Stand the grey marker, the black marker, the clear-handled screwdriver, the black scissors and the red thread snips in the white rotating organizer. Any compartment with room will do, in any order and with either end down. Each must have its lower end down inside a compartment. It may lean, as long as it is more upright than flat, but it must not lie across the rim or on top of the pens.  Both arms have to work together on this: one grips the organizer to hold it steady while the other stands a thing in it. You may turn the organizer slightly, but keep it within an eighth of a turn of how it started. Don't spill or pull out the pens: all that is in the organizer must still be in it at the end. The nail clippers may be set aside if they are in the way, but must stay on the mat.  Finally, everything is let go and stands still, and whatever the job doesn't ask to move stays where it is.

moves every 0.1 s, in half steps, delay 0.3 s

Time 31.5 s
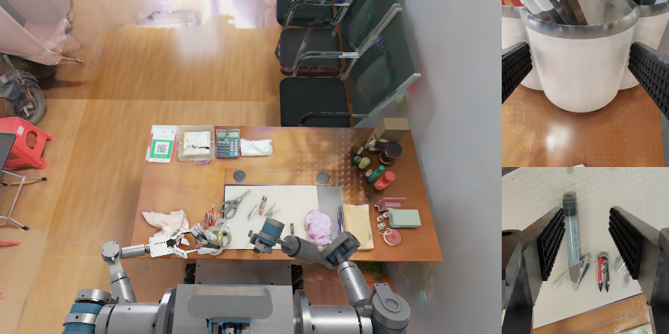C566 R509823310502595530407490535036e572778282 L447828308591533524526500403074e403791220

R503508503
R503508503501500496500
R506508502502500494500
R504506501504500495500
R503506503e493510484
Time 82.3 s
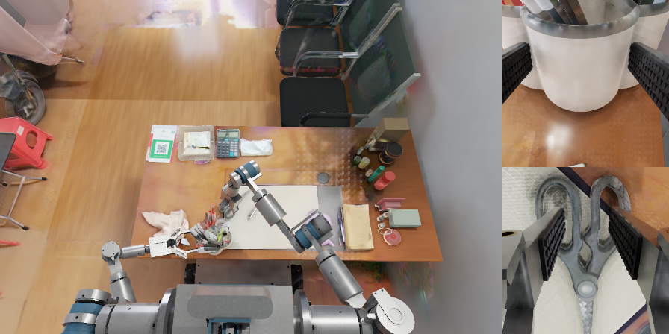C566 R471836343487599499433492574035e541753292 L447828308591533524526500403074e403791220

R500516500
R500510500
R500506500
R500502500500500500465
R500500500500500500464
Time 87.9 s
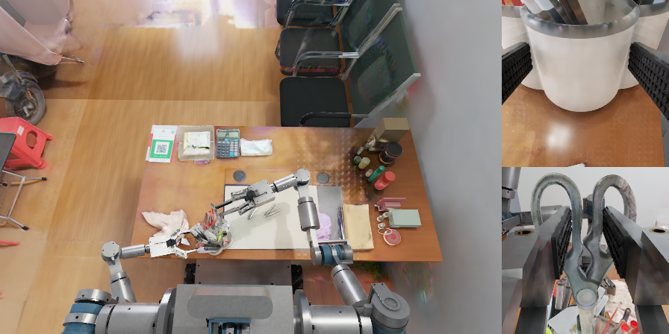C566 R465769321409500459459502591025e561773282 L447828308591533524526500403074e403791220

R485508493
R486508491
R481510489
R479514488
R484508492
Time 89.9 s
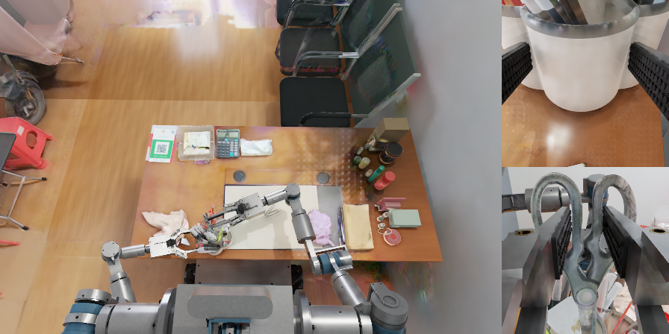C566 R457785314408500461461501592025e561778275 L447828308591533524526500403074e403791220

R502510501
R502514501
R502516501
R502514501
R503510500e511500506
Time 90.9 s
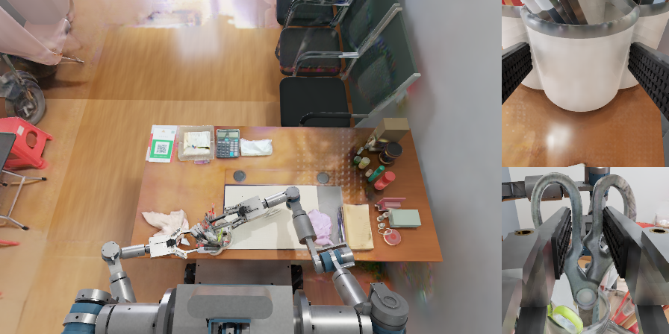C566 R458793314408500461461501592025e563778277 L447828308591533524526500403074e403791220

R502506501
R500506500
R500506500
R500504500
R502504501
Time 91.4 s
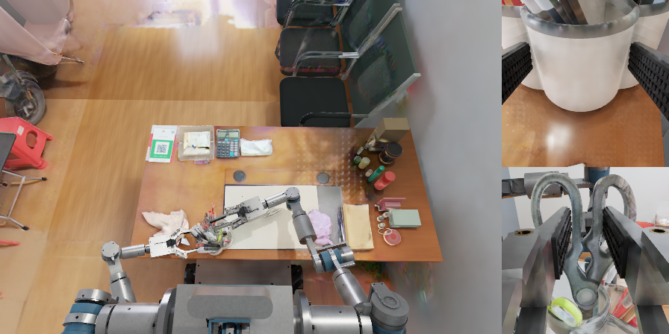C566 R458794314408500461461501592025e563777277 L447828308591533524526500403074e403791220

R502504501
R500504500
R500504500
R500504500
R502504501
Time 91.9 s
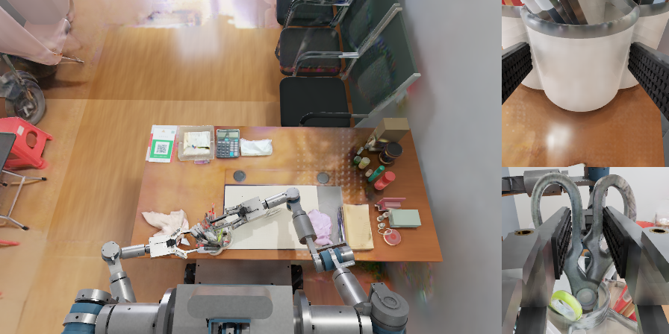C566 R459796314408500461461501592025e563777278 L447828308591533524526500403074e403791220

R500504500
R500504500
R500504500
hold
hold
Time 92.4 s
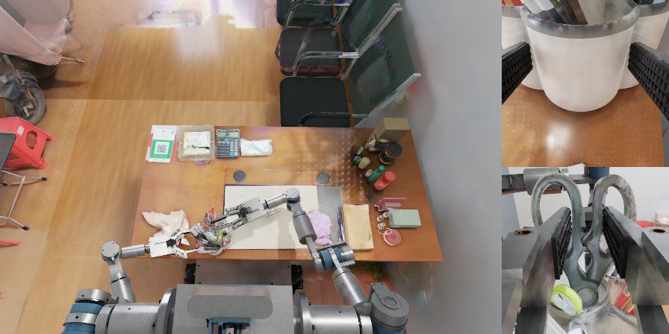C566 R459797314408500461461501592025e563777278 L447828308591533524526500403074e403791220

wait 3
R500500500500500500514
R502500501498500499510
R502500501500500500509
hold
hold
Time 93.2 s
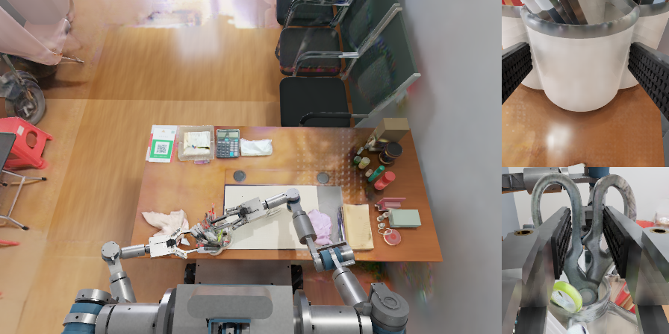C566 R459797314408500461461502592032e563777278 L447828308591533524526500403074e403791220

hold
R510500503
R522498508
R527498512
R525500513
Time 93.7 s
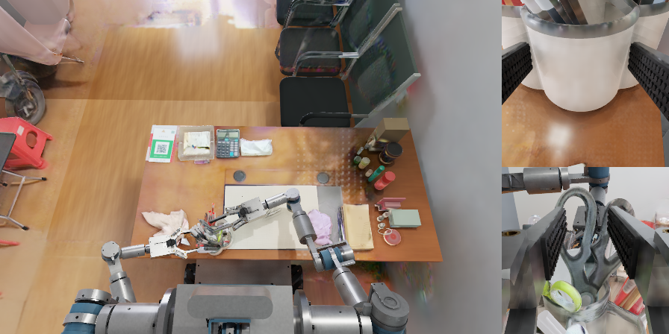C566 R459797314408500461461501592033e564777279 L447828308591533524526500403074e403791220

R527498512
R527498512
R527498512
R525498513
R534476515500500500540
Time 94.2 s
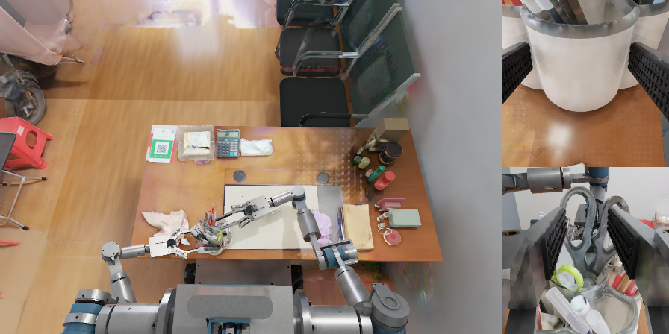C566 R466797317408500461461501592033e567776280 L447828308591533524526500403074e403791220

R543454520500500500540
R540432518500500500535
R533418514500500500516
R530414514502500501507
R530416514
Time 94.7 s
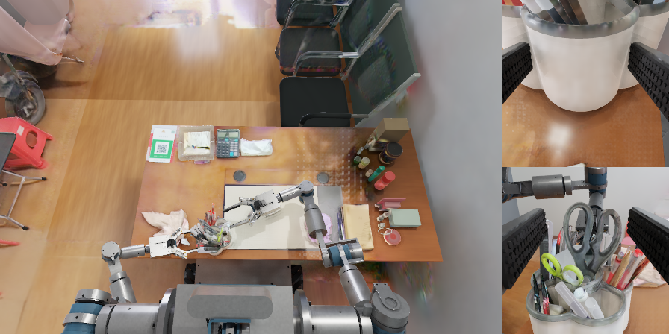C566 R475788321408500461461503592074e571776282 L447828308591533524526500403074e403791220

R518450507
R506486502
hold
hold
hold
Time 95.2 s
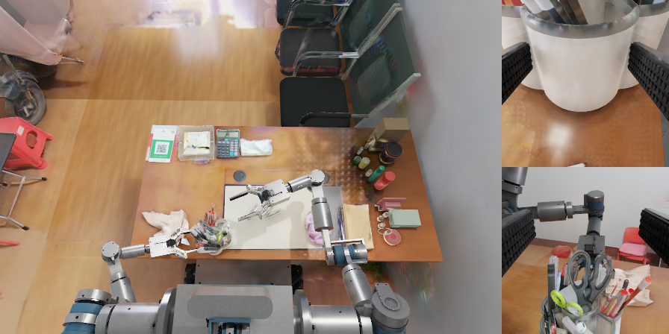C566 R481771324408499461461501592079e574775283 L447828308591533524526500403074e403791220

L501500498500500500515
L501500498500500500515
L500500500500500500514
hold
hold
hold
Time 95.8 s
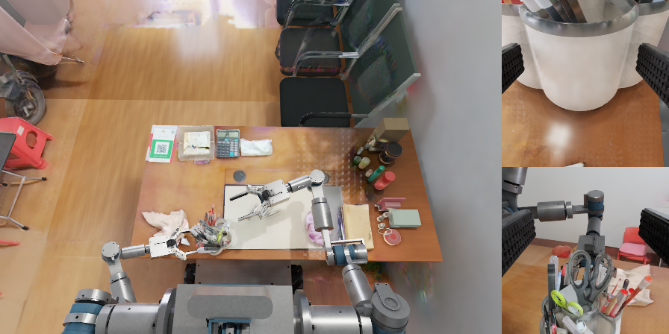C566 R481772324408499461461502592079e574775283 L447828308591534524526500403086e403791219

hold
L478486495
L458470488
L449466486
L447466485e452498486
L447466485e449498486
L447466485
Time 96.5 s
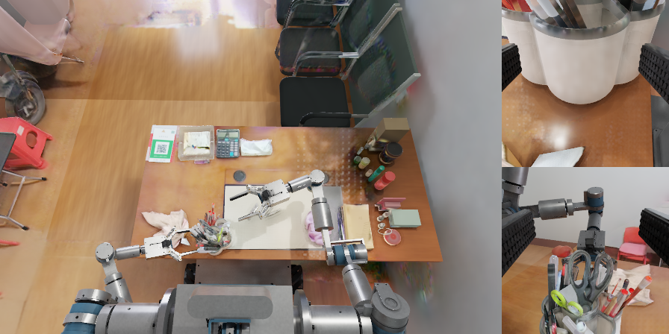C566 R481772324408499461461502592079e574775283 L440824306591533524526500403087e398791219

L449464486
L449464486
L471480491
L491496498
hold
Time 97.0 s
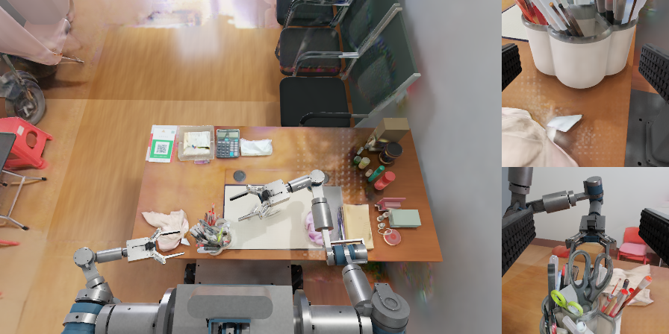C566 R481772324408499461461502592079e574775283 L427814302591533524526499403087e389791217

hold
hold
hold
hold
hold
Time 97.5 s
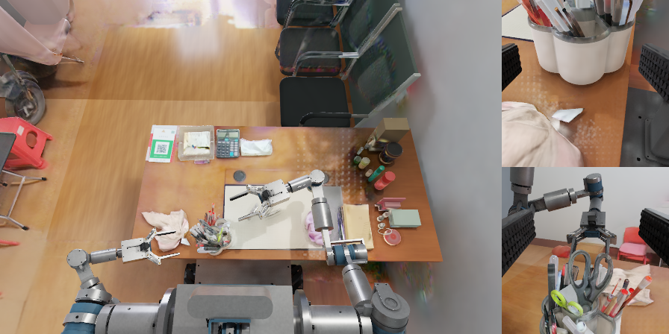C566 R481772324408499461461502592079e574775283 L425814302591534525526500403087e387790217

hold
hold
hold
hold
hold
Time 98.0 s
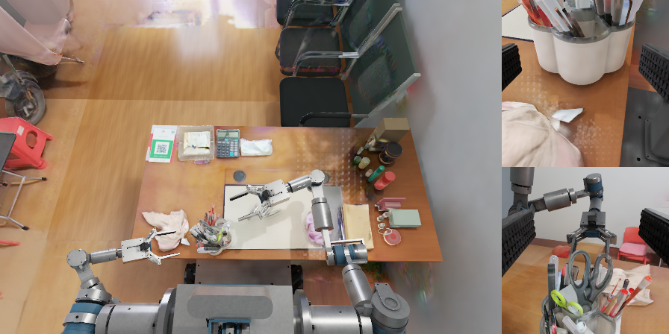C566 R481772324408499461461502592079e574775283 L425814302591534525526500403087e387790217

hold
hold
hold
hold
hold
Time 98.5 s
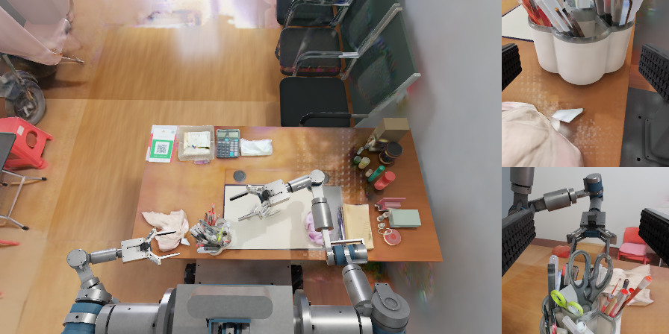C566 R481772324408499461461502592079e574775283 L425814302591534525526500403087e387790217

done
